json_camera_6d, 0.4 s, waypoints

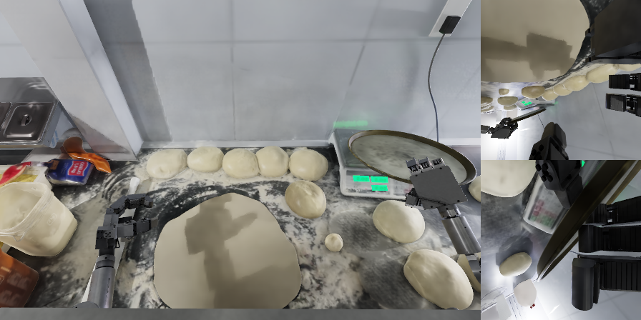R 599 64 760, 49 7 87, -18 98 2, 5, tips -61 -78 126, -60 -94 119, -31 -90 90, -6 -90 64. L -268 165 677, 92 -17 35, -38 -29 88, 79, tips -60 69 138, -74 155 129, -53 184 130, -12 105 31. Base. Camera 803, -1 -69 -73
{"right": {"position": [0.599, 0.064, 0.760], "rotation": [0.855, 0.168, -0.490, -0.182, 0.983, 0.019], "gripper": 0.005, "thumb": [-0.061, -0.078, 0.126], "index": [-0.060, -0.094, 0.119], "middle": [-0.031, -0.090, 0.090], "ring": [-0.006, -0.090, 0.064]}, "left": {"position": [-0.268, 0.165, 0.677], "rotation": [0.048, 0.942, 0.332, -0.385, -0.289, 0.876], "gripper": 0.079, "thumb": [-0.060, 0.069, 0.138], "index": [-0.074, 0.155, 0.129], "middle": [-0.053, 0.184, 0.130], "ring": [-0.012, 0.105, 0.031]}, "base": [0.000, 0.000, 0.000]}

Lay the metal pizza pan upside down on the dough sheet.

{"right": {"position": [0.600, 0.059, 0.755], "rotation": [0.855, 0.174, -0.489, -0.186, 0.982, 0.025], "gripper": 0.000, "thumb": [-0.061, -0.078, 0.126], "index": [-0.060, -0.094, 0.119], "middle": [-0.031, -0.090, 0.090], "ring": [-0.006, -0.090, 0.064]}, "left": {"position": [-0.264, 0.164, 0.676], "rotation": [0.059, 0.936, 0.347, -0.366, -0.303, 0.880], "gripper": 0.080, "thumb": [-0.060, 0.069, 0.138], "index": [-0.074, 0.155, 0.129], "middle": [-0.053, 0.184, 0.130], "ring": [-0.012, 0.105, 0.030]}, "base": [0.000, 0.000, 0.000]}
